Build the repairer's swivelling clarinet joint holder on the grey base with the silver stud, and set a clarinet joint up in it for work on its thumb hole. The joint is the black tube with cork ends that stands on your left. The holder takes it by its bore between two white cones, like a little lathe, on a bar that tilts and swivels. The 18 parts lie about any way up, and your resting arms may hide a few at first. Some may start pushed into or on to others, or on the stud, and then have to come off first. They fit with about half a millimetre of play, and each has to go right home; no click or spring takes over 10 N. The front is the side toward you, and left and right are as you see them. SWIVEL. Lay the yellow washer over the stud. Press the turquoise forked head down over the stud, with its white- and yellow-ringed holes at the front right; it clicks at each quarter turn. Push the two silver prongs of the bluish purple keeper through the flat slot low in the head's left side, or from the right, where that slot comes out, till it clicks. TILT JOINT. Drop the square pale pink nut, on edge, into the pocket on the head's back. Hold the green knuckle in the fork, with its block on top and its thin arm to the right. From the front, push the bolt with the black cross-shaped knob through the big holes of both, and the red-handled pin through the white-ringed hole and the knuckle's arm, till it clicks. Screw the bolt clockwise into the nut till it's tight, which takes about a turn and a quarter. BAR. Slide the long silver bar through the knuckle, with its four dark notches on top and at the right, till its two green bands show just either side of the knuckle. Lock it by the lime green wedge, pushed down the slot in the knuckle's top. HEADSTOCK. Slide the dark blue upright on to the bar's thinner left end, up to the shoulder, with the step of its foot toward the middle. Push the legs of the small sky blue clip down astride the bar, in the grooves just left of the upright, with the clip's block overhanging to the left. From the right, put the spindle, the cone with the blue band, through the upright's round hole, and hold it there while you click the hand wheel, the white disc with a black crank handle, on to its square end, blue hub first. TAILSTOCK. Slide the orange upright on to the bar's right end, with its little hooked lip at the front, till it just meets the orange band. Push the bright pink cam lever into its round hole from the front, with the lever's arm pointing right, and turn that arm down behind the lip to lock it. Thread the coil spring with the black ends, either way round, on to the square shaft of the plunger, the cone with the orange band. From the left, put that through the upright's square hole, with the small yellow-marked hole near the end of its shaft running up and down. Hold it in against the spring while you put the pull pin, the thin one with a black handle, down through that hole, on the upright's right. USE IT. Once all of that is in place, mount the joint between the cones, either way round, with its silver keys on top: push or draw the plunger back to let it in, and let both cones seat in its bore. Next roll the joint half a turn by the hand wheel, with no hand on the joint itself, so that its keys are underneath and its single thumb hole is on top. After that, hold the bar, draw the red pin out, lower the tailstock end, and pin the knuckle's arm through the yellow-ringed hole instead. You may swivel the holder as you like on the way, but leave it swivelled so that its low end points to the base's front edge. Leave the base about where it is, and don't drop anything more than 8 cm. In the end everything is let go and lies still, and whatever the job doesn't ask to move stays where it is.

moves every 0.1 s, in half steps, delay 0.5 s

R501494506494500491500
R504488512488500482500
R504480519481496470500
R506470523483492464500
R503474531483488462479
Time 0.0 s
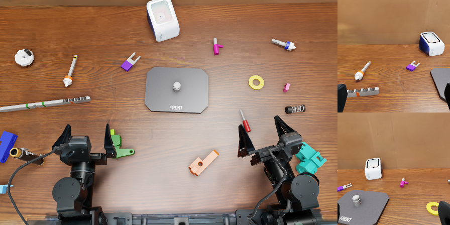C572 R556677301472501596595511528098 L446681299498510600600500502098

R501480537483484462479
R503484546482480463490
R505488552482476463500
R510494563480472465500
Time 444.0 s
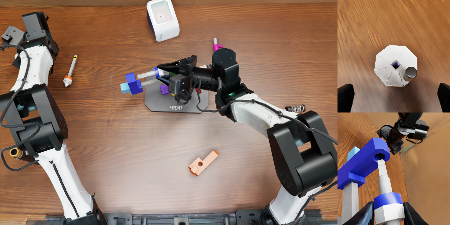C572 R491683338405517527504422563029 L381711367434570527539501592084

R501496498
R501496498
R501496498
R501496498
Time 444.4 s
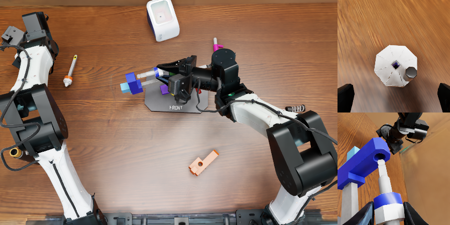C572 R491683339405517527504422563029 L381711367434570527539501592084

R501496498
R501494498
R500494500
R500494500
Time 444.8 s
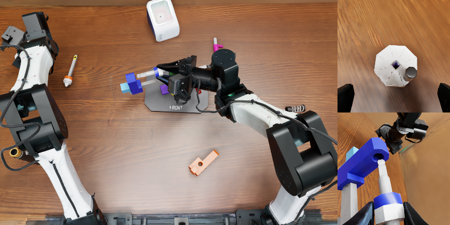C572 R491683339405517528505422563029 L381711367434570527539501592084

R502494501
R500494500
R500494500
R500494500
R500494500
R500494500
R500494500
R500494500
R501496498
R501496498
R501496498
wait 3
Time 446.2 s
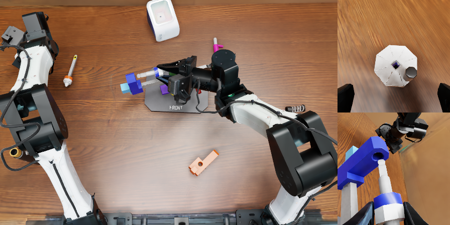C572 R491683339406517528505422563029 L381711367434570527539501592084

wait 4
R502502501502492494490
R505504503502486487490
R494490501508486491490
R487470505519488501490
R488474504515492503490
R491476503511492502490
R491476506509494504490
R491476506509494504490
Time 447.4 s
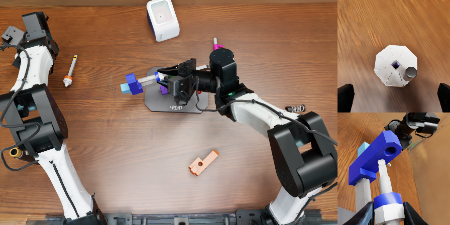C572 R491686337406524525499426567029 L381711367434570527539501592084

R492478504508494503490
R492478504508494503490
R493484503505496503490
R497494501
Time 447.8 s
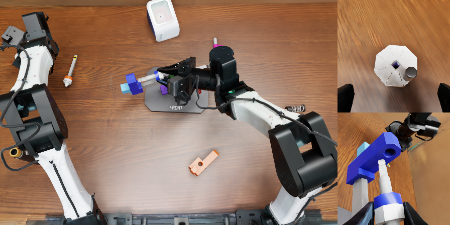C572 R491686337406524524497424565029 L381711367434570527539501592084

hold
hold
hold
hold
